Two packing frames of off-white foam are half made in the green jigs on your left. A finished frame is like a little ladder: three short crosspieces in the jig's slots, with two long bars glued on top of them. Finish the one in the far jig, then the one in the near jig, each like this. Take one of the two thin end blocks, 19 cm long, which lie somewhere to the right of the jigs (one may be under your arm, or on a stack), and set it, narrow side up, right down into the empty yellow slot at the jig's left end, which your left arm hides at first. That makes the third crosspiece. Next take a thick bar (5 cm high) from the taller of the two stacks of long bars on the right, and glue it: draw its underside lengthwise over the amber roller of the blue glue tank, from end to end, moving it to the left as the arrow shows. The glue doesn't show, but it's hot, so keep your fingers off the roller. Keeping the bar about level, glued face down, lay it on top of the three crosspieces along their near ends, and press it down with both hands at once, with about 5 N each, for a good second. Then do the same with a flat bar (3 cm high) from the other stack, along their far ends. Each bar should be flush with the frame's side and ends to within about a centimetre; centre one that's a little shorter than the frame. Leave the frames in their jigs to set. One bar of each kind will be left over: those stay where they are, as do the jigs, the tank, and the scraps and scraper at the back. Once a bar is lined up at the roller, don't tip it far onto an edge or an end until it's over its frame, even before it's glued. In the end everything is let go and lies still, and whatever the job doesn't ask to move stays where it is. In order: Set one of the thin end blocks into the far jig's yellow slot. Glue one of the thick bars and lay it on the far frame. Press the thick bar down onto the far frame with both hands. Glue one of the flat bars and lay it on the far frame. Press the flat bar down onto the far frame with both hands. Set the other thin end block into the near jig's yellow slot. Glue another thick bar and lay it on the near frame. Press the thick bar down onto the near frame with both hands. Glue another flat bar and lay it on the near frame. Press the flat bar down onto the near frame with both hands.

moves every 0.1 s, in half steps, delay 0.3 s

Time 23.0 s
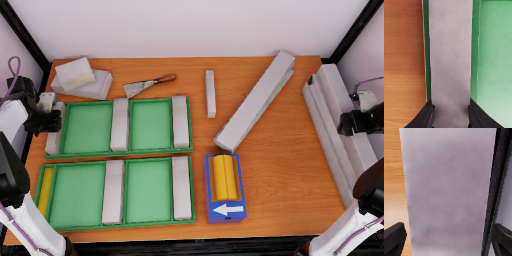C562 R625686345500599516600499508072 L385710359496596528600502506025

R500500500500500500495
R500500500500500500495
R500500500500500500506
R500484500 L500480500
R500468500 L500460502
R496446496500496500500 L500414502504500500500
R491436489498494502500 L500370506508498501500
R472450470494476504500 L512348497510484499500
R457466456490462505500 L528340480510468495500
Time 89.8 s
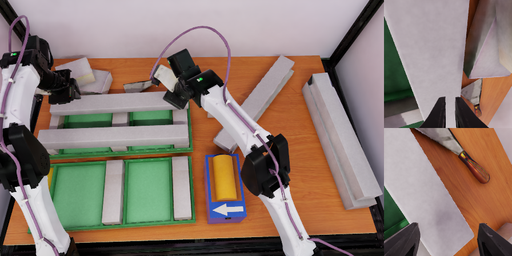C562 R487688382469581550549469581055 L409689377521594527496473596008

R589470513492576523500 L574430428539560517500
R595488516490580523500 L583438420541568519500
R595500514488582523500 L589438421543574519500
R596510510488582523500 L589438421545576518500
R596514508488584523500 L589440421545578518500
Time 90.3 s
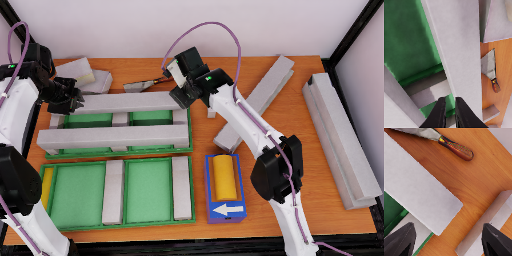C562 R497683380478582552574479564059 L418681362522592532520464591008

R592526503488580521500 L589446417543578515500
R588530503490574519500 L589448417541578515500
R572528500493560513500 L587452419539574515500
R556518503497546510500 L583456420537570515500
R534496507503530508500 L567464437531558511500
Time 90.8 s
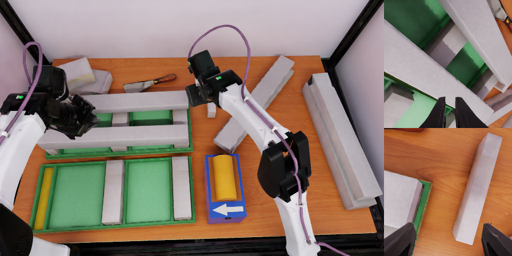C562 R512691381493587550597494525059 L433674344528589537561454564008

R522488506506518504500 L552470452525546508500
R518488505504512500500 L528478476518528503500
R518484505506508498500 L515488489512516501500
R518482505506506498500 L508490497508508499500
R516484505506504498500 L506488496506504496500
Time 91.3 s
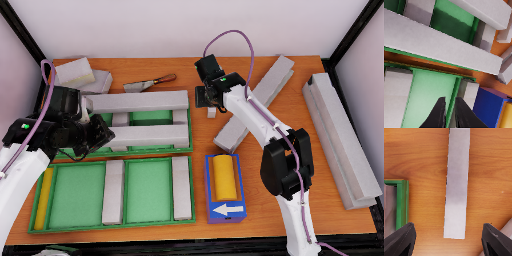C562 R518697380498589546600500504059 L446669330535585539583453529008

R514484505504504498500 L506486498506504496500
R512482505 L506486498506502496500
R506482504 L506488498506502496500
R502484502 L506490498506502496500
R498490500 L506494500
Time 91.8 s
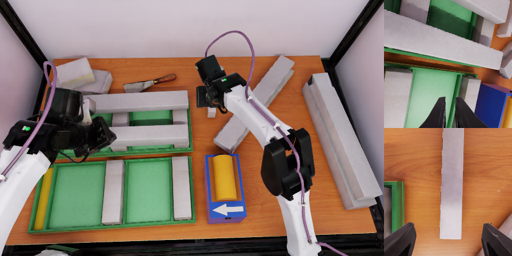C562 R520697381500588547600499501059 L446669329535585539585453525008

R498496500 L506496504
L504500504
L502500504
hold
hold
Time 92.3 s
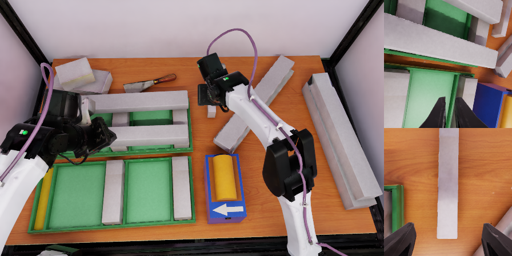C562 R521695381501588548600499501059 L447667329537583541584451523008

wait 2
R498522506
R497540510
R497558516
R497574518
R501590514
R503600510492498497500
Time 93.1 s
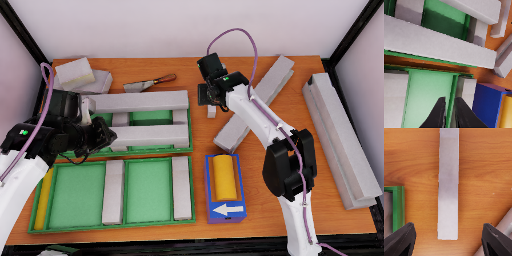C562 R520694382500587549600500500059 L447667329537583542584451522008

R504596504490498495500
R502588504490498495500
R500580502492498497500
R500578502492498497500
R502580500492498495500
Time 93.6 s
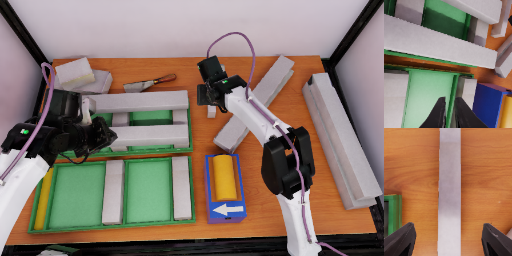C562 R520699385499586551600501500059 L447668329537583541584451523008

R502582500490496495500
R504586498490496495500
R504582496488498495500
R504574494488498495500
R504568494490496495500
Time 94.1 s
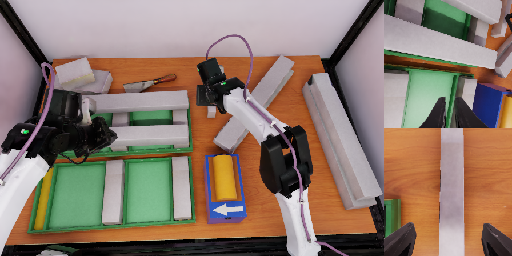C562 R520702386499585553600501500059 L447668329537583541584451523008

R502560494490496495500
R502558494490496495500
R505558492490496495500
R505554492490496495500
R503540492494498498500
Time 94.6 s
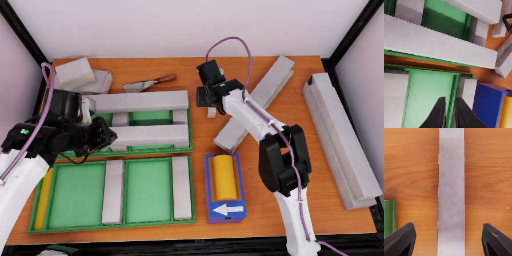C562 R520704386499585552600501500059 L447668329537583541584451523008

R500518496
hold
R496492502
R496492502
R498494500
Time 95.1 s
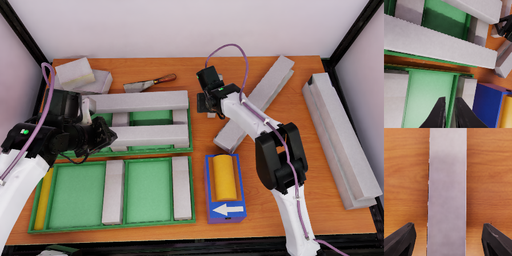C562 R521712385501588548600499500059 L447668329537583541584451523008

R498494500
R498494500
R498494500
R498496500
R498496500
R498494500
R498496500500500500460 L500500500500500500540
R500496500500500500460 L500500498500500500540
R500496500500500500471 L500500498498500500540
R500496500500500500493 L500500500498500500538
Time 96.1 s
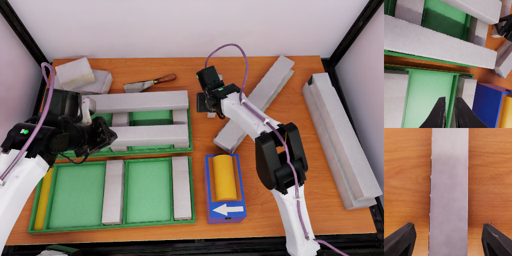C562 R521712385501587549600499501053 L447668329537583541584451523014

R498496500500500500495 L500502498498500500533
R500496500500500500495 L500502498498500500517
R500496500500500500495 L500504496
R500496500500500500505 L500504496
R498496500 L500504498
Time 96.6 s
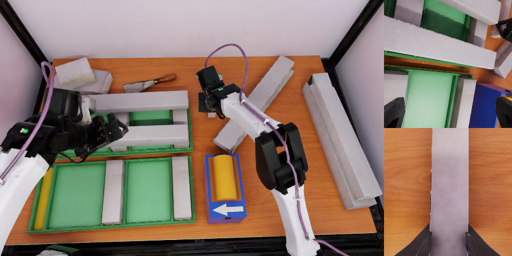C562 R521712385501587549600499501023 L447667330537583542584451522083

R500476500 L508498497501502492500
R500456500 L518494495501504484500
R497416492500500506500 L539486493503510464500
R493384483501500510500 L557478493506514448500
R489378461500500522500 L571472492509518433500
R484372447501500534500 L581458490512520425500
R476382426502502550500 L587446493515520419500
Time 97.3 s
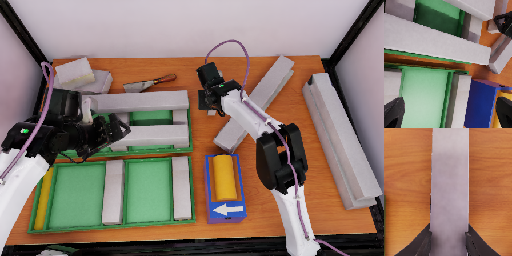C562 R520708385500588548600499501023 L450667329544581539581446521084

R469410407499502560500 L587438495517522417500
R462430397498502572500 L581438494516520421500
R452430400502502580500 L575438494518520427500
R443418405505502589500 L567436493519518435500
R439404409509502593500 L561434491519518441500
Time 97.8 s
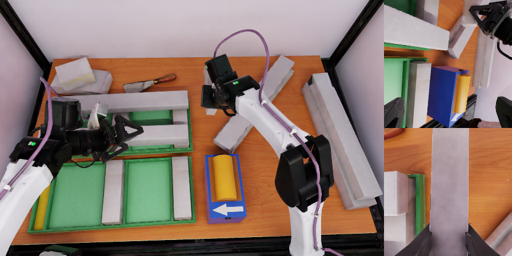C562 R518689373482587546598520501023 L463665327575556535555418515084

R437396411510502595500 L555436488518518447500
R435396406508502595500 L549440488518518451500
R435396405508500595500 L541448489516516455500
R434396402508498595500 L537458489513514461500
R434396398508496595500 L529466490511512469500
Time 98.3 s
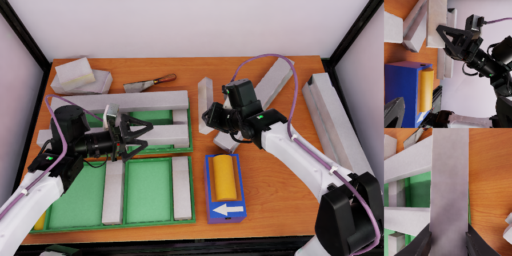C562 R513680351448572546580560496023 L473661327591526532525404509084

R438392399508498595500 L523468488512510475500
R444392403507498591500 L517474487512508481500
R451390410507498587500 L511484487509506487500
R464400429508500575500 L507492487507504491500
R476414446509502563500 L505496488504502494500
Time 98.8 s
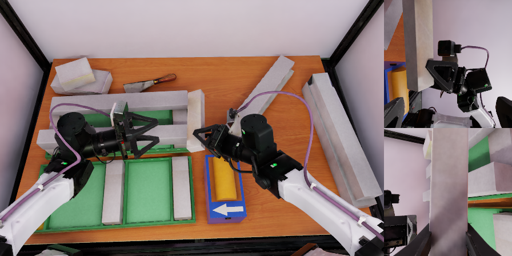C562 R504669331421539548542591495023 L478656328596507528506400504084

R488434469508504545500 L515502491
R497450486507506533500 L525504494
R502462494506506521500 L546506504
R504474496505504514500 L561504515
R504484494505502510500 L566498525
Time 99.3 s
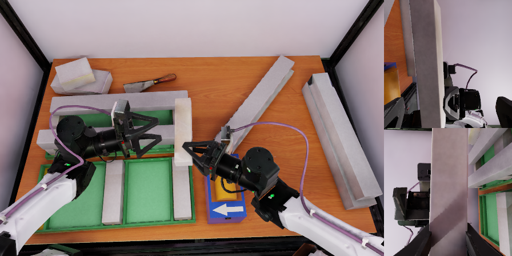C562 R496659318412510547509600496024 L480654327597502526502400501084

R505488492505500508500 L562484531506494496500
R503490492505500506500 L536474529508492495500
R502492494504500506500 L516474523508490495500
R500490496504500504500 L503476516508492497500
R500492498 L501474514508492497500
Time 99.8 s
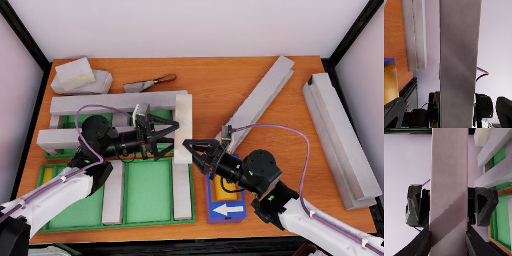C562 R496656318413504549503600497024 L492658327598504521504400504084

L501476510508494497500
L501476510508494497500
R500504500 L502478506508496497500
R500506500 L502482504506498496500
R500504500 L500488502
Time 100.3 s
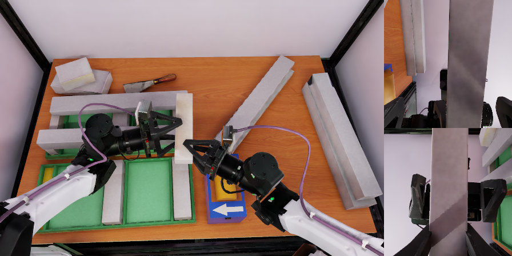C562 R496654318413501549501600499024 L493657329597504524503400504084

R500504500 L500492500
hold
hold
hold
hold
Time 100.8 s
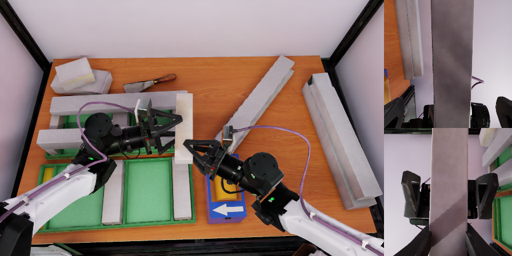C562 R496654318413501549501600499024 L493655330597502526502400500084

L500500498500500500460
L500500498500500500460
L500500498500500500460
L500500498500500500471
L500500498500500500477
L498500500500500500490
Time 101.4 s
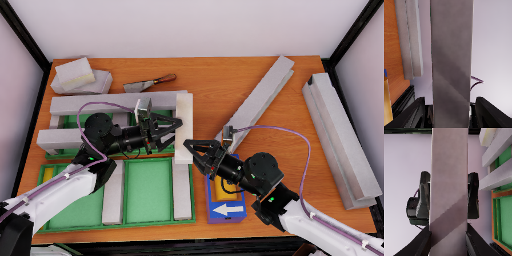C562 R496654318413501549501600499024 L493655330597502526502400501043

L498500500500500500495
L498500500500500500495
L498500500500500500495
L498500500500500500505
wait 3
R500502500500500500540
R500502500500500500540
R500502500500500500540
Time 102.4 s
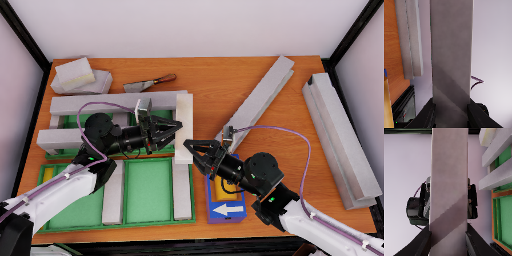C562 R496654318413501549501600499024 L493655330597502526502400501022

R500500500502500500523
R500498500502500500518
R500498500502500500508
hold
hold
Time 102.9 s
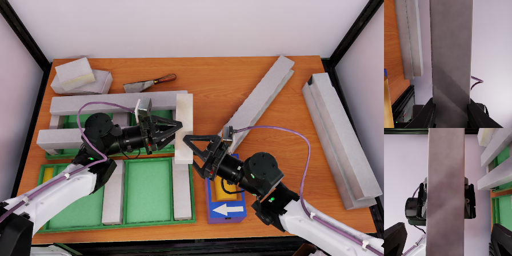C562 R496655318413502549501600498080 L493655330597502526502400501022

hold
R504498498 L496502498
R508498495 L490502495
R532500482 L467502489500500502500
R553496470 L443508485
R575498470502500496500 L431518480497500510500
R584502479501498490500 L436530479495502514500
R588518499496496476500 L448542476492504521500
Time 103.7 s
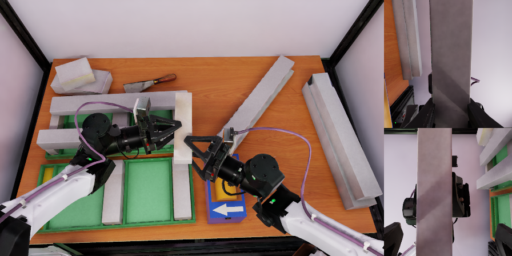C562 R498655316413502549501600498084 L491653329596500526501400499023

R588538509493490465500 L450554474490504527500
R587552517489486457500 L450564476487504533500
R585544517490482455500 L448566474487504535500
R579530510491478457500 L450562476489504537500
R574528506493476457500 L448554476491504537500
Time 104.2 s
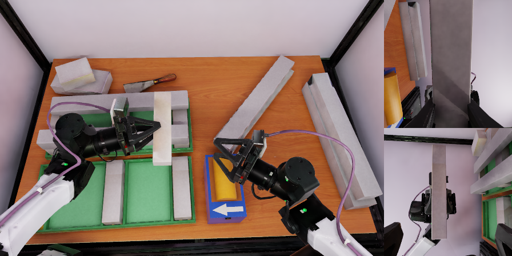C562 R516655316415507553509600500084 L479651327595505530507400496023

R570538504489476459500 L446550472493504538500
R570542502489478461500 L442552467491506537500
R574538502489478463500 L437554463491506541500
R576534500491480465500 L433556460490504543500
R582532503491480463500 L423560456490502549500
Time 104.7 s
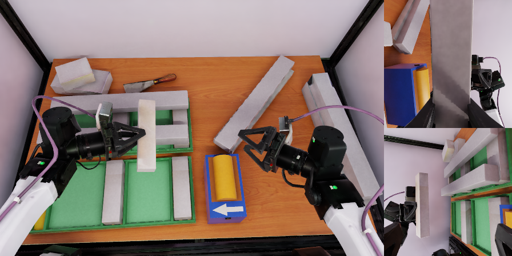C562 R534659323419530549534594498084 L468657325591525533527404497023

R586532501491480463500 L414566453490502553500
R590530503491480461500 L400568448489502559500
R594532506491480459500 L392568445489502563500
R613536511490482451500 L383574438488502569500
R633540517489482443500 L375578436486502575500
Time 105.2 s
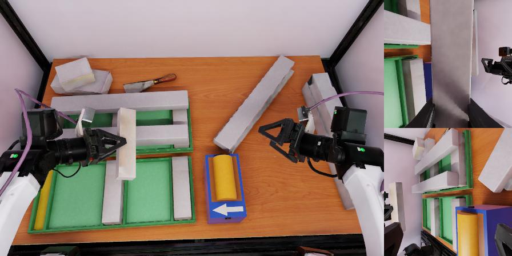C562 R552664329426551543556583497084 L454663322580548536552414498023

R651544522487482437500 L369576433488502579500
R659548525487480433500 L365570435489502581500
R663550523485480433500 L363566437489502581500
R665550523485482433500 L361570437488502579500
R668548526484482430500 L363580433484500579500
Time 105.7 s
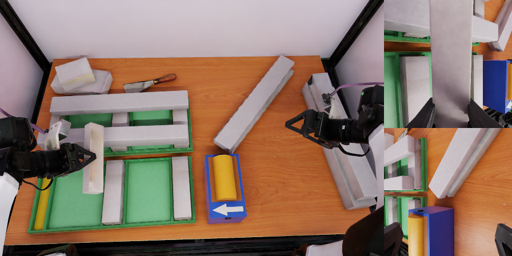C562 R576669337444573538579561501084 L431673316551576540582443503023

R670546526484484430500 L363586433482498579500
R659540525485486437500 L366578443484500577500
R645538520487488443500 L365566453488500575500
R609528511487492457500 L384562465489500563500
R582518509491494467500 L406564472492502552500
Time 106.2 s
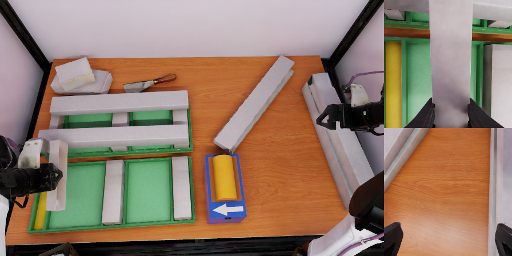C562 R606677347476592531597523507084 L406683307508591541599487508023

R552508502496496480500 L439564483491504535500
R534502499497498490500 L461562489492504521500
R522500498 L478544494495504512500
R518500497 L488530495496502506500
R514502497 L495522494494502502500
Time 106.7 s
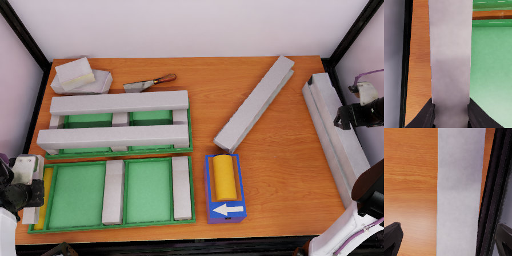C562 R621681350496597525599501513084 L389693301477590538597520510023

R514504497 L499520492492502499500
R510504495 L503522488490502497500
R504504494 L503524486490502497500
R498502494 L505524486490502495500
R494500496 L505520488492500495500
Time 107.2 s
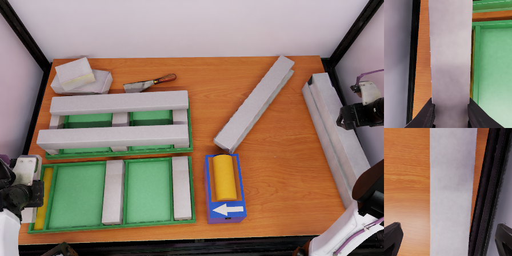C562 R624681350498597525599499513084 L386695302473587540596525510023

R496500496 L502510494
L502504496
hold
hold
hold
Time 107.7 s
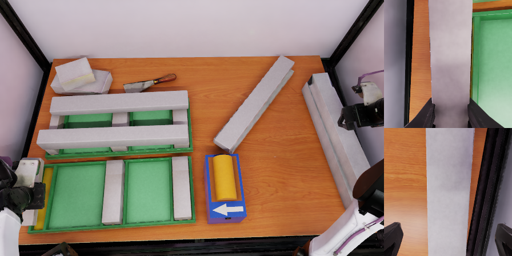C562 R624681349498597524599499512084 L386697301474589537597525508023

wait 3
R500520504 L504508498
R499538508 L504514498
R499568512 L504522500498500502500
R499590514 L504522504
R501574516 L499512510
R502564522 L499508514506500504500
R504554524508500497500 L499506518508500505500
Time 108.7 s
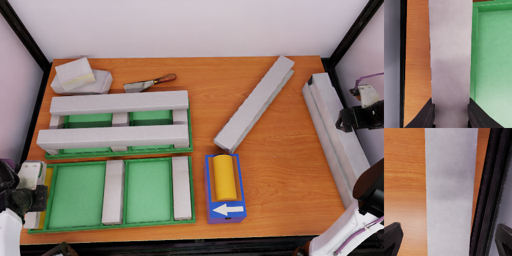C562 R624686349497597523599500512084 L387700299476591535597523508023

R500540520506500496500 L501506516508500505500
R499532514 L503508510506500502500
R499518514 L505508506
R497512510 L508506503
R494512505 L512508499
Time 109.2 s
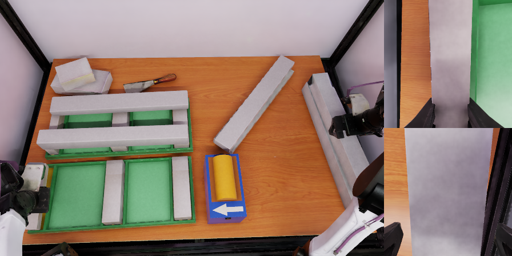C562 R625696350497597523599500512084 L387703299474590535597525507023

R494512505 L512510497498500500500
R494510504 L510512497492500497500
R494506504 L506516498487498493500
R496504502 L504520500481498490500
L500516500481498486500
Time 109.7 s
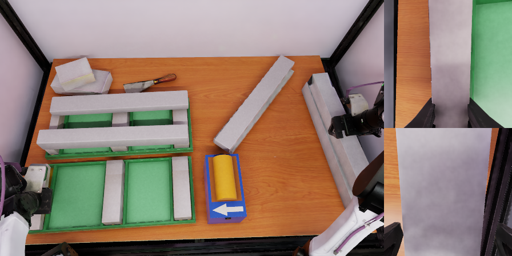C562 R625698351497597524599499512084 L388705299474590536597525507023

L500514500484498481500
L498510500490498475500
L498508502492500471500
L500508502496502470500
L500506504498502470500
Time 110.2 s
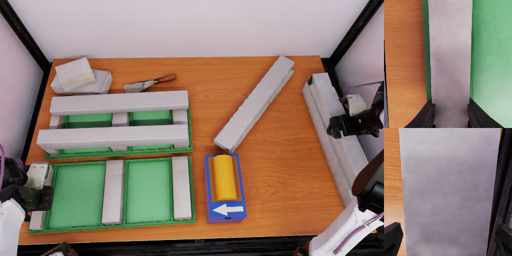C562 R624698351498597524599499513084 L388708300480594527598519506023

L502504502500502478500
L504504502499504486500
L506504500498504494500
L504504498
L504504500
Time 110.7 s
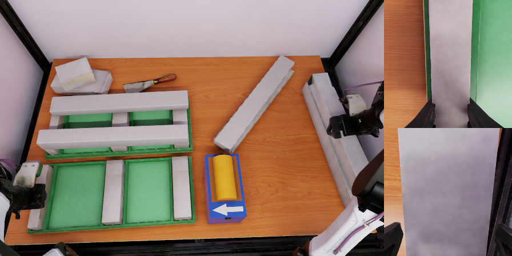C562 R624698351498597524599499512084 L386709300495596526600504507023

L504504498
L504504500
L504504498
L504504498
L504504498
L504504498
L504504498
L504504498
R500498500500500500466 L504504498498502496523
R500498500500500500466 L504504498498502496523
R500498500500500500477 L504502498498502496517
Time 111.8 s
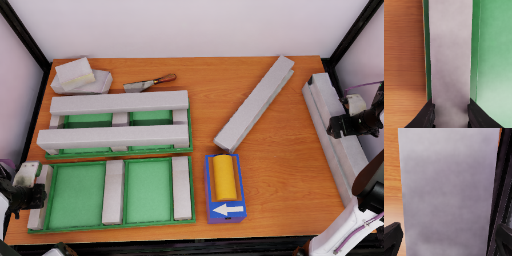C562 R624698351498597524599499512084 L386709301496596526600503506023

R500498500500500500495 L504496502
R500498500500500500495 L502492504
R500498500500500500495 L502492506
R500478500500500500505 L500476506
R500460500 L499460508
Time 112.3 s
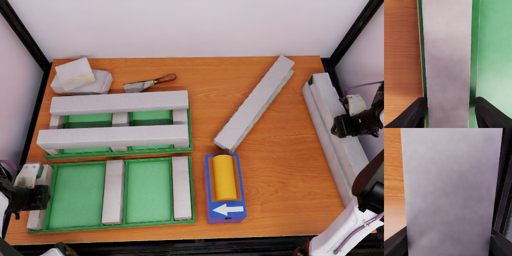C562 R624698351498597524599499512055 L387710300497597524600501505045

R494418496500496500500 L499418508
R491380493502492498500 L499384510506498502500
R470376474502472498500 L517372507500482496500
R446390451502454496500 L540382501493466487500
R422414427500434498500 L569414492484448477500
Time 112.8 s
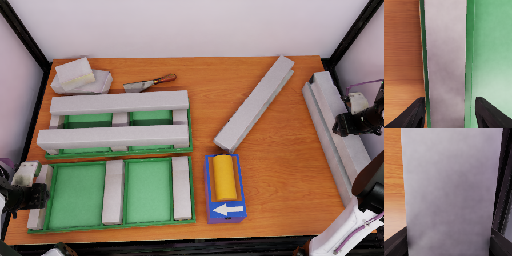C562 R624694351497597523599500512054 L387705300498597524600501505045

R406420422502420496500 L581438486478432470500
R400432420504412498500 L582452483476420470500
R400444422504410498500 L576454484476414472500
R402452422504408500500 L571454488476410474500
R402456424504408500500 L569454492476408474500
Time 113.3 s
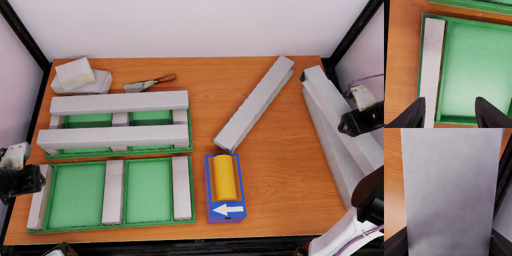C562 R616677343494597522593497538054 L394685303501597522597494523045

R402460422504408500500 L569458494476408474500
R402464420502408502500 L569458496476408474500
R402472418502408502500 L573458496476408472500
R402480416500408504500 L574456498476410470500
R404500416496412506500 L576456498476410470500
